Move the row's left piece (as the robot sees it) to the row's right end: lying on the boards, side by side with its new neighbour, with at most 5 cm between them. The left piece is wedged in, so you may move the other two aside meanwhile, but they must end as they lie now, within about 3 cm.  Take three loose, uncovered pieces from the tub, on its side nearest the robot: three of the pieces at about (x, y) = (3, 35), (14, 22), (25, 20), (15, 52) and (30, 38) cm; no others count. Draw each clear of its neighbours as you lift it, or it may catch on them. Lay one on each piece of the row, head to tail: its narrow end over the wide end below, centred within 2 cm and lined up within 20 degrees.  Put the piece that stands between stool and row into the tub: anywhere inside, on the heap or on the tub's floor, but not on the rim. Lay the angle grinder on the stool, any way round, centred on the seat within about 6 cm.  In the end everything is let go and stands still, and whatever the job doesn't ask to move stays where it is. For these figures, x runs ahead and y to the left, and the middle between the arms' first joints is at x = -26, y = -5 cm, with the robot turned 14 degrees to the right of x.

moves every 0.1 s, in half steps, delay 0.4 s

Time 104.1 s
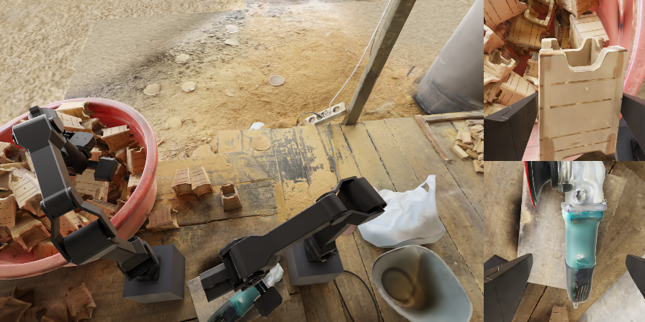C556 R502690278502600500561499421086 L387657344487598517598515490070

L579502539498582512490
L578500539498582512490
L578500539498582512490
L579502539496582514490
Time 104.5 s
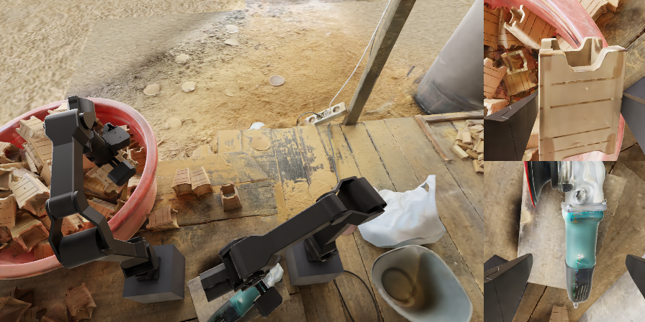C556 R502690278502600500561499421086 L405657353491597522571521433070

L578502539496582512490
L571508540494582513490
L567514541492580515490
L559526542490580515490
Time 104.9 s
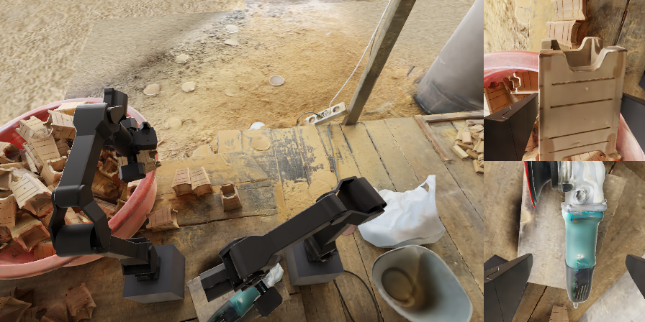C556 R502690278502600500561499421086 L421658361497597523521523405070

L553532543488580516490
L537548543485576520490
L528560546483574522490
L510582548478572527490
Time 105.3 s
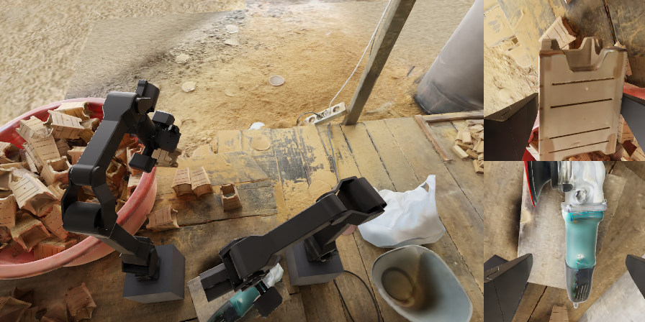C556 R502690278502600500561499421086 L436660369501598518464517408070

L499594550476572531490
L494604544476562529490
L493604539480554526490
L495608525488532516490
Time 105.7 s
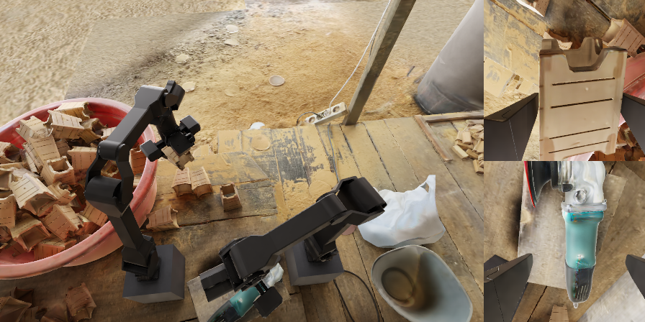C556 R502690278502600500561499421086 L443669376496600509425503434070

L496612514493516509490
L497598506498506502490
L499584504
L500562502
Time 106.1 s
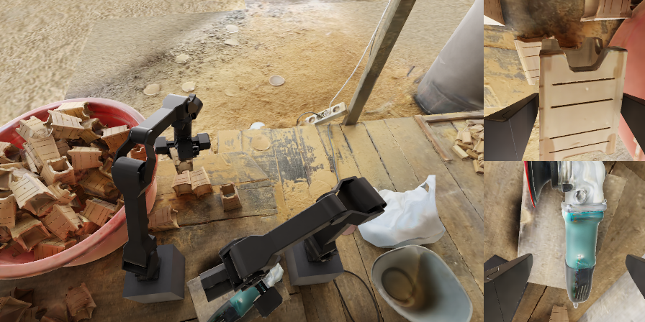C556 R502690278502600500561499421086 L442692385477597497406477477070

L500548500
L500524502
L500508502
hold
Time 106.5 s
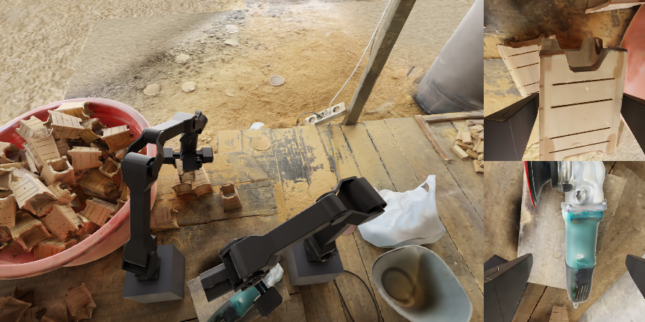C556 R502690278502600500561499421086 L442709386475597497405475482070

hold
hold
hold
L488508500504500501490
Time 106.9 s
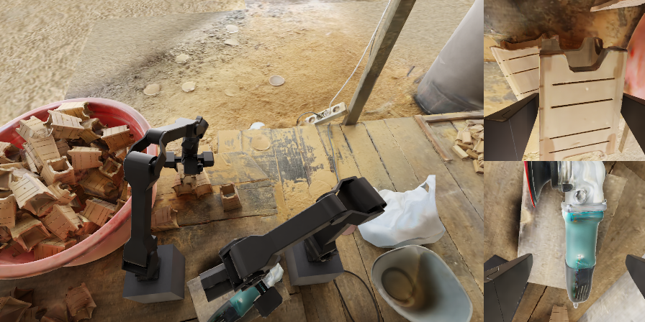C556 R502690278502600500561499421086 L442716386475597497405475482070

L478516499508500501490
L468516498506498501490
L464510499
L466504499
L466502497
L500500500500500500490
L500500500500500500490
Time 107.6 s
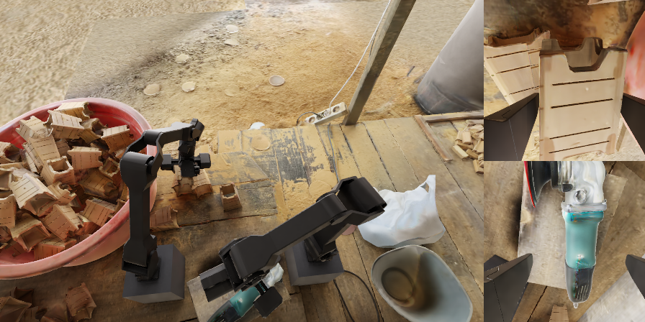C556 R502690278502600500561499421086 L438718386475597500405475480070

L512500500
L494498499
hold
hold
